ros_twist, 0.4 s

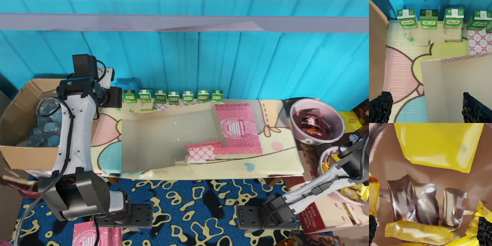R 171 -624 55, 0 0 -100, 8 -100 0, 90. L 338 306 264, 57 0 -82, 0 -100 0, 64. Camera -147 49 854, 55 -1 -83, 1 -100 1

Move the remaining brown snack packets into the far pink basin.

right_twist: {linear: {x: -0.001, y: -0.001, z: -0.046}, angular: {x: 0.02, y: -0.01, z: 0.03}}
right_gripper: {position: 0.091}
left_twist: {linear: {x: 0.000, y: 0.000, z: 0.000}, angular: {x: 0.00, y: 0.00, z: 0.00}}
left_gripper: {position: 0.064}
